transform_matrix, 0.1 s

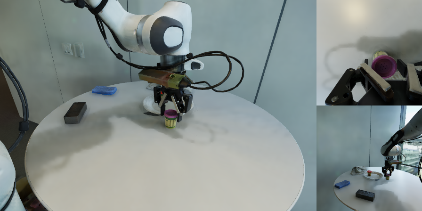R 457 -194 40, -1 -1 -100, 26 96 -1, 67. Camera -62 -350 346, 84 33 -44, 38 -92 3
matrix: -0.964 0.264 -0.006 0.457 0.264 0.964 -0.013 -0.194 0.003 -0.014 -1.000 0.040; gripper: 0.067

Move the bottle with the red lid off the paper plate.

matrix: -0.962 0.272 -0.008 0.457 0.272 0.962 -0.004 -0.193 0.007 -0.006 -1.000 0.052; gripper: 0.070
